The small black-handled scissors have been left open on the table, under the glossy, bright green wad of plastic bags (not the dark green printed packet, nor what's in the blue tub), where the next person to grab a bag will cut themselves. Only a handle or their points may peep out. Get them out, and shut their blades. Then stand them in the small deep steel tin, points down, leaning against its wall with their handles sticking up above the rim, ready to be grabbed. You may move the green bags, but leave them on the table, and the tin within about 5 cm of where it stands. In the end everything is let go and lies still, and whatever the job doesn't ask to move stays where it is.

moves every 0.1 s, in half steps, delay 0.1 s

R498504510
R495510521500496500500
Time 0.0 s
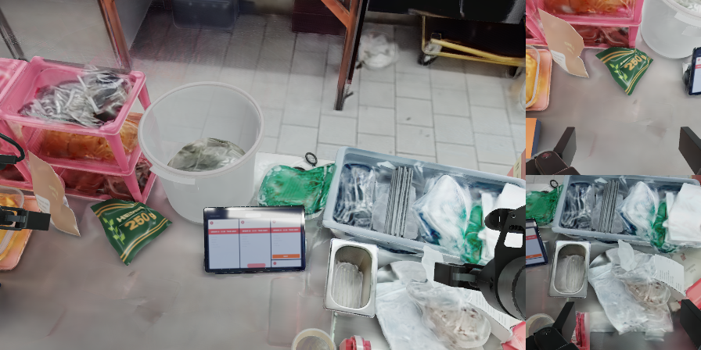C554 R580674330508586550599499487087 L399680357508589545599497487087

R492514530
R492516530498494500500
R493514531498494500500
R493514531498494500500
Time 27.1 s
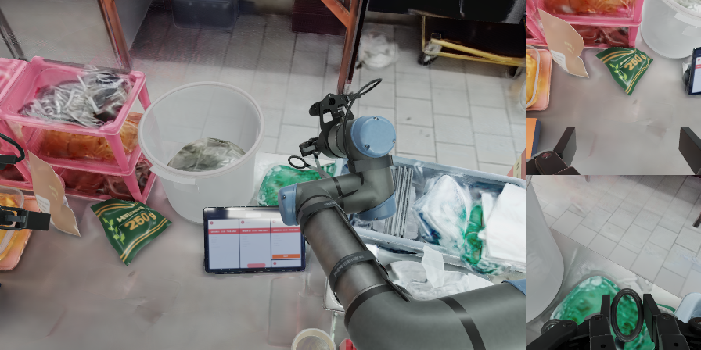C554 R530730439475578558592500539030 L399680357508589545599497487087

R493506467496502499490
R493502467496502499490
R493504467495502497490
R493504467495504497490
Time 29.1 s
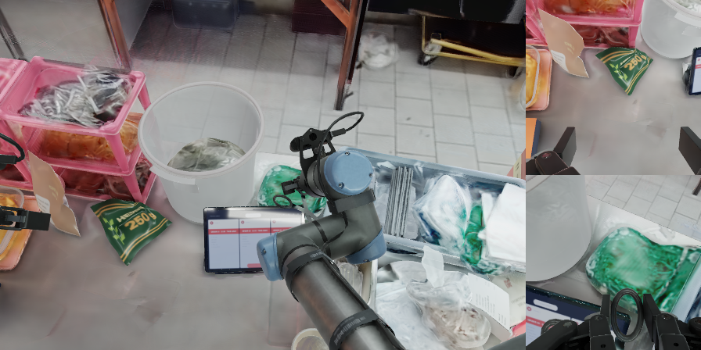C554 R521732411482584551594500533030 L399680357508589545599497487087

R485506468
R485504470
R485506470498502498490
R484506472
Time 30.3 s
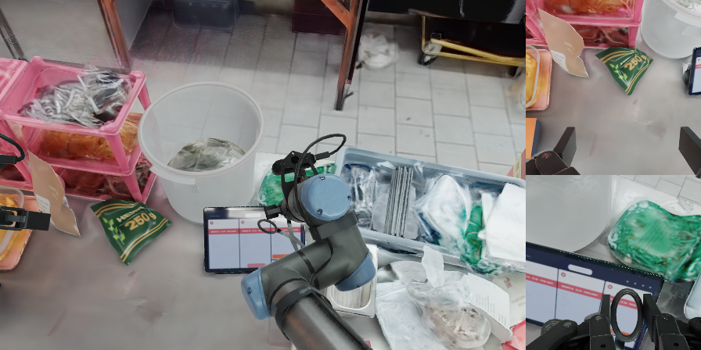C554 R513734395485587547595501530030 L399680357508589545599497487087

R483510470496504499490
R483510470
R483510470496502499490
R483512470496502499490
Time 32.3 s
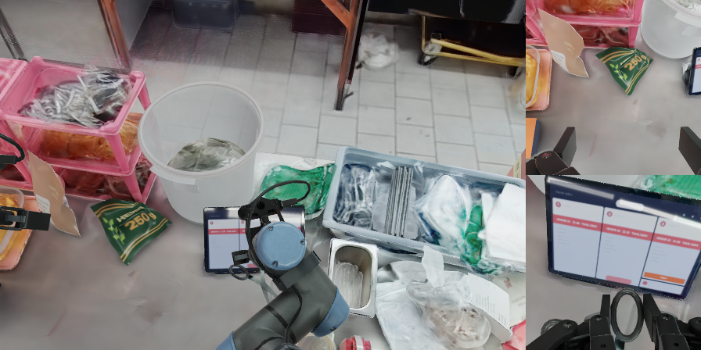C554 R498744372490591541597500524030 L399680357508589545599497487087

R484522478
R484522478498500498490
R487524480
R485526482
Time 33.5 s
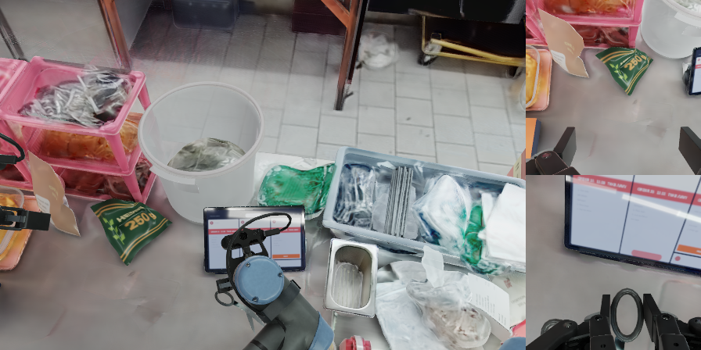C554 R490756363490591540597500524030 L399680357508589545599497487087

R488532486
R488534488
R488532488
R490534487
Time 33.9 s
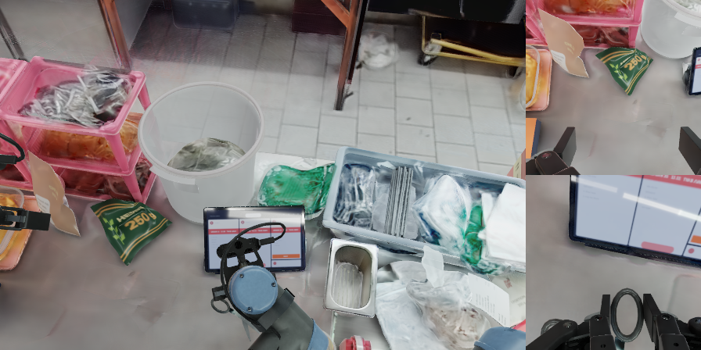C554 R488762360490591540597500524030 L399680357508589545599497487087

R490532485
R490532487
R493522491
R495520493
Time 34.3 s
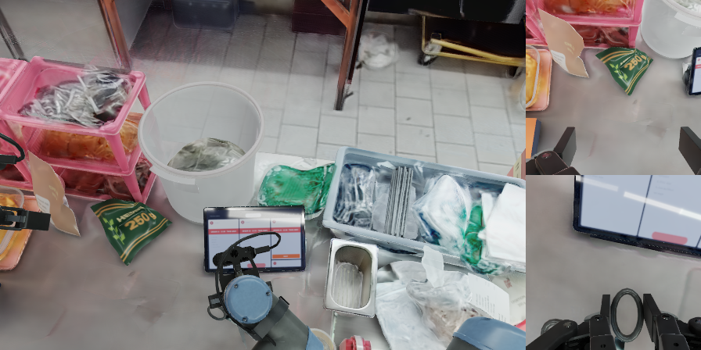C554 R486766358490591540597500524030 L399680357508589545599497487087

R495520493
R493526491
R493524493
R495522493
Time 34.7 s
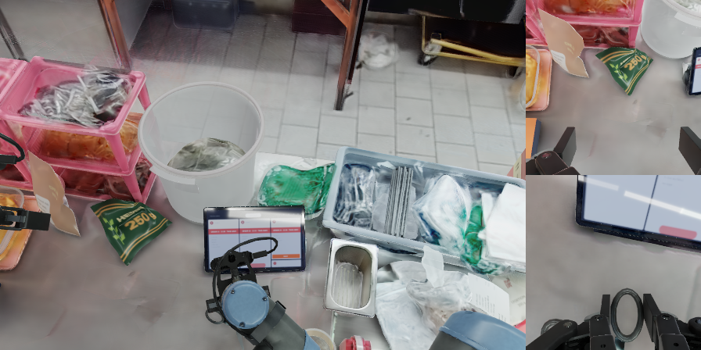C554 R484769357490591540597500524030 L399680357508589545599497487087

R497518494
R497518494
R495516495
R497516494
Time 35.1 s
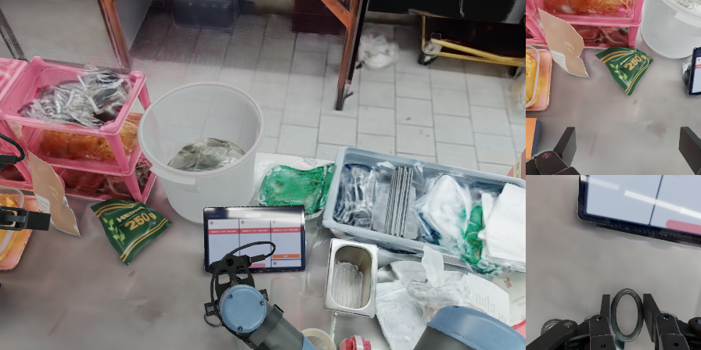C554 R483772357490591540597500524030 L399680357508589545599497487087

R497514494
R499514494
R497514494
R499512496
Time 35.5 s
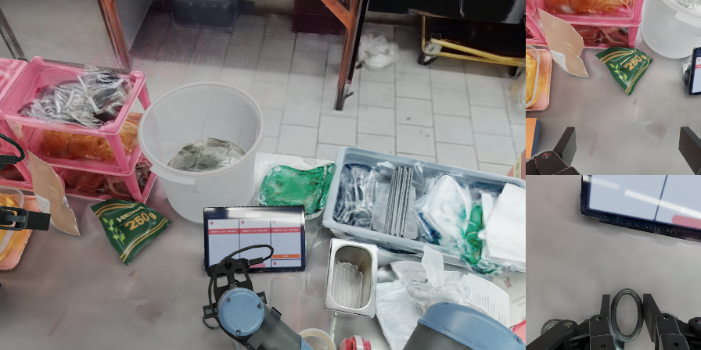C554 R483774356490591540597500524030 L399680357508589545599497487087

R499512496
R499510496
R499510496
R500508498
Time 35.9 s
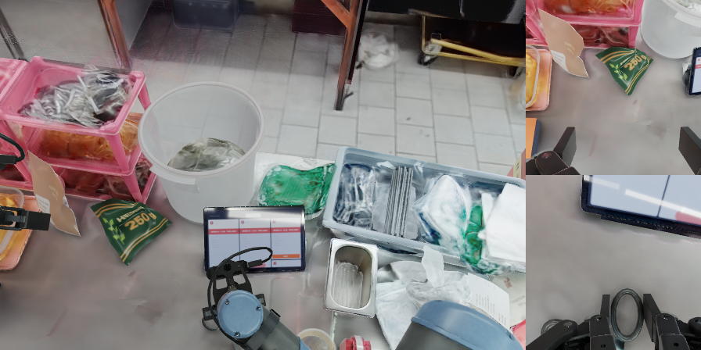C554 R482775356490591540597500524030 L399680357508589545599497487087

R500510498
R499510496
R499510496
R499508496
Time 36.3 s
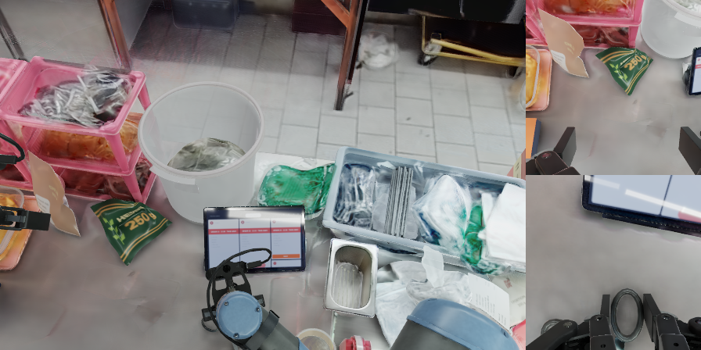C554 R482776355490591540597500524030 L399680357508589545599497487087

R500510498
R499510496
R499510496
R499508496
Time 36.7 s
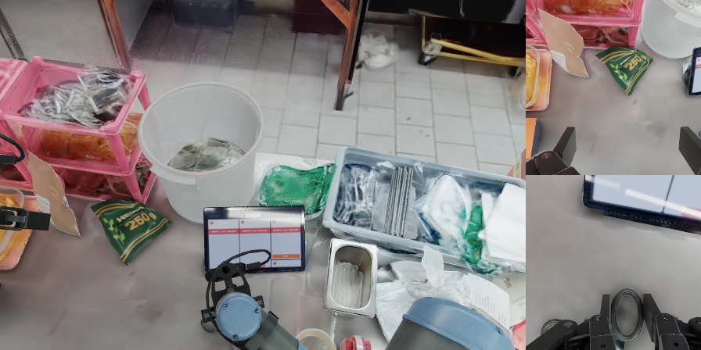C554 R481776355490591540597500524030 L399680357508589545599497487087

R502506498
R502506498
R502504498
R502504500
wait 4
R500504500
R500504500
R500506500
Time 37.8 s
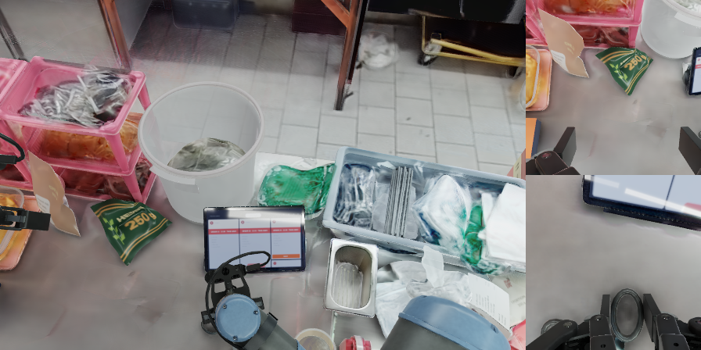C554 R481778355490591540597499524030 L399680357508589545599497487087

R500500500
hold
hold
hold
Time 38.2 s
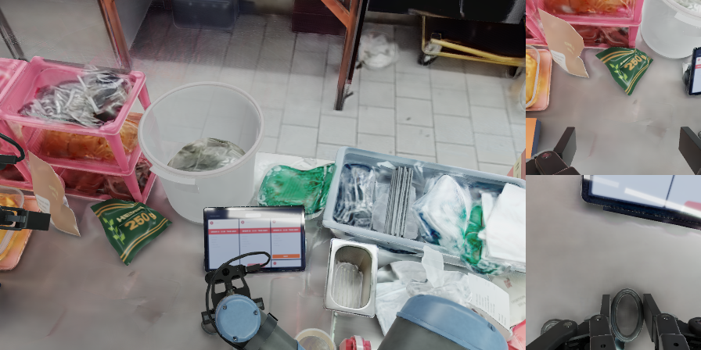C554 R482778355491591540597499524030 L399680357508589545599497487087

hold
R498500500
R500502500
hold
R500504500
R500506500
R500506500
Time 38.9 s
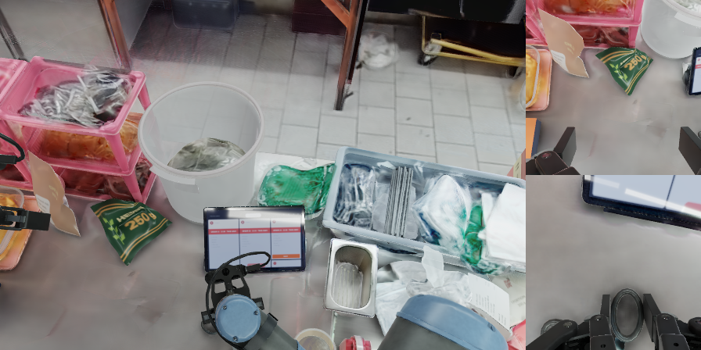C554 R481778355490591540597500524030 L399680357508589545599497487087

R500506500
R500506500
R500506500
R502504500
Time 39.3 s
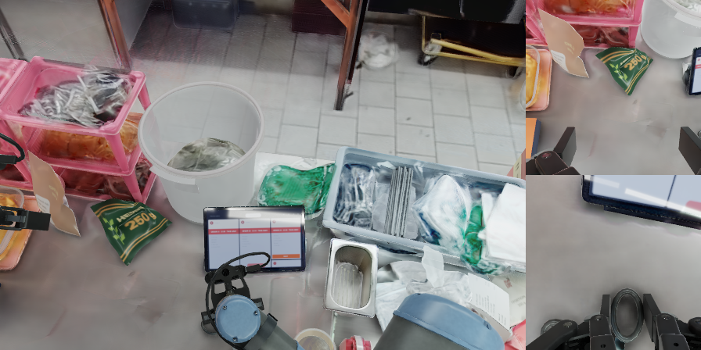C554 R481779355490591540597500524030 L399680357508589545599497487087

R502504500
R502506500
R500506498
R500506498
R500504498
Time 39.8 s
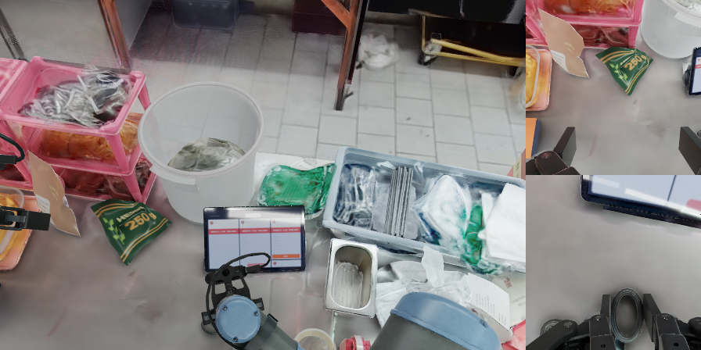C554 R481779355490591540597500524030 L399680357508589545599497487087

R500504500
R500504500
R500504500
R500504500
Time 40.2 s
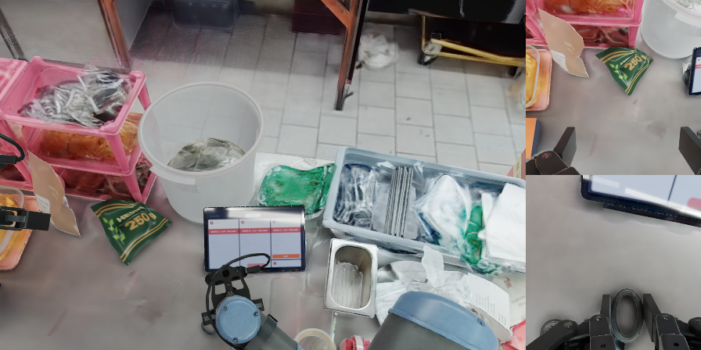C554 R481780355490591540597500524030 L399680357508589545599497487087

R500500500
hold
hold
hold
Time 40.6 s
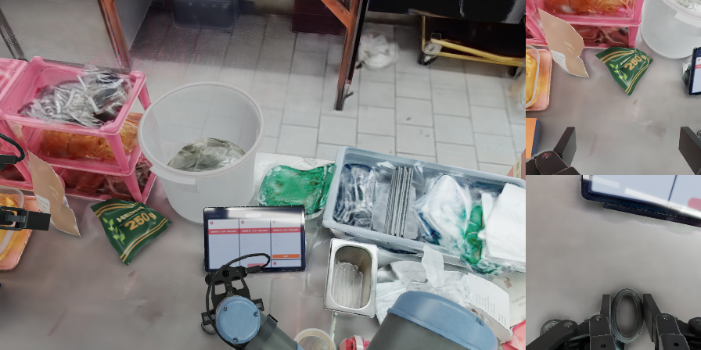C554 R481780355490591540597500524030 L399680357508589545599497487087

hold
R500500500500500500514
R500500500500500500508
R500496500500500500514
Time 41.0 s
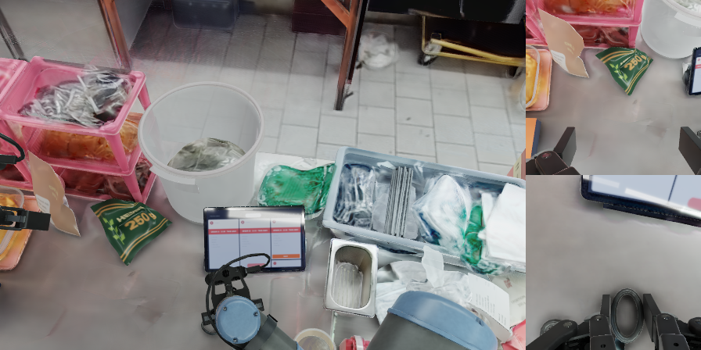C554 R481780355490591540597500524038 L399680357508589545599497487087

R500492500500500500507
R500486500489494496507
R498484500476488492500
R497486492468484487508
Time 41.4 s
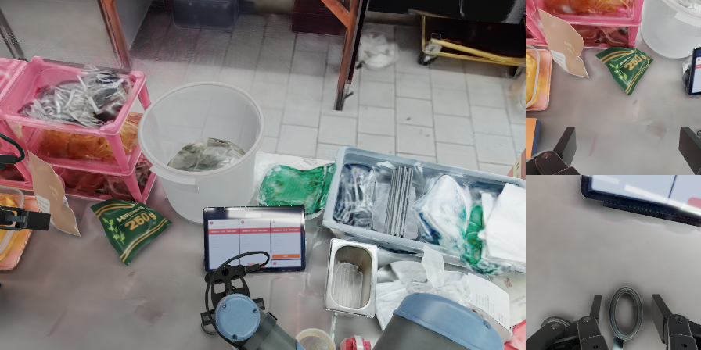C554 R482778355492594534596498527047 L399680357508589545599497487087

R497492482468486487506
R498496476472488488505
R498496476476488492500
R497498478479490493500
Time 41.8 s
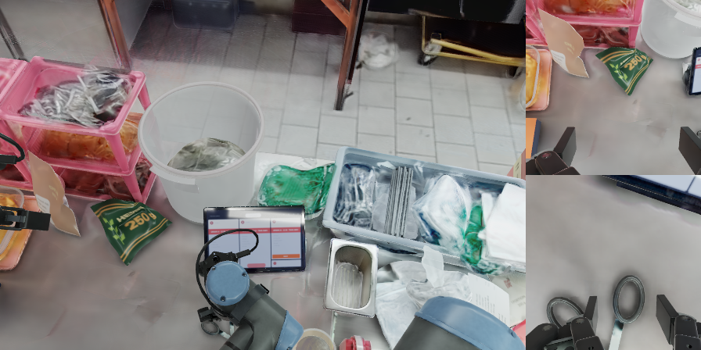C554 R481778351497599515593497536052 L399680357508589545599497487087

R498498486487494496500
R498498488489494496500
R500500486489494494500
R498498484485492494500
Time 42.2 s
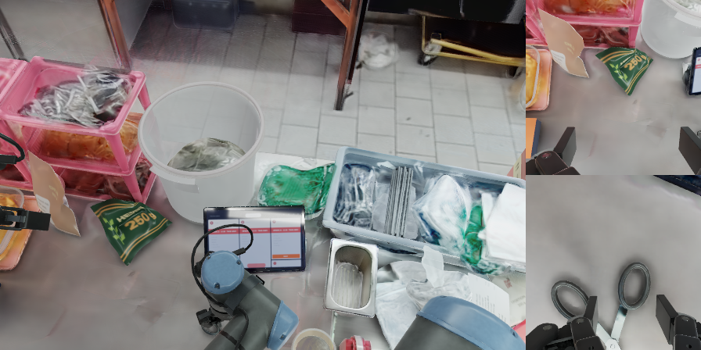C554 R481778348500600506591497540052 L399680357508589545599497487087

R498500486485494494500
R498500488489494496500
R498500490491496495500
R498500490491496497500
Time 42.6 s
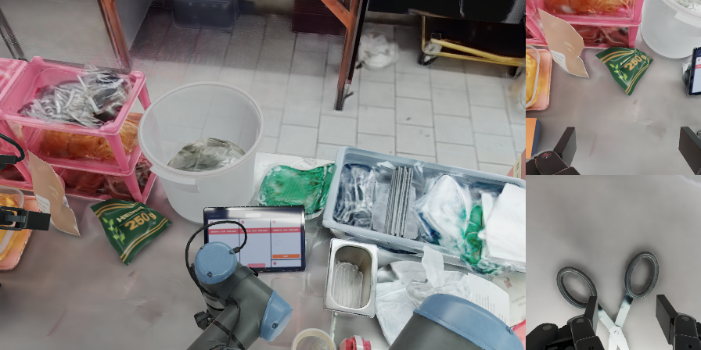C554 R481778345504600499590497544052 L399680357508589545599497487087

R496500490490496498500
R498500490490496498500
R499500492491496495500
R499500494493496497500
